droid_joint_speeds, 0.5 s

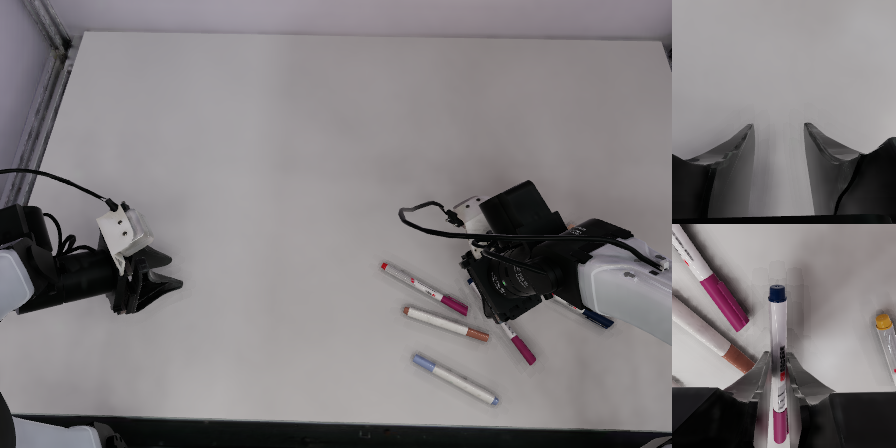R joints 28 88 48 -32 -1 -3, 243 -170 36, 26 16 -95, 53 -85 1, 9. L joints 24 87 37 -29 62 77, 274 284 58, 45 -78 -45, -86 -51 2, 33. Camera -21 40 780, 46 1 -89, 3 -100 0

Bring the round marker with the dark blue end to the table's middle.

[0.00, 0.00, -0.01, 0.02, 0.00, 0.01, 1.00, 0.00, 0.00, 0.00, 0.00, 0.00, 0.00, 0.66]
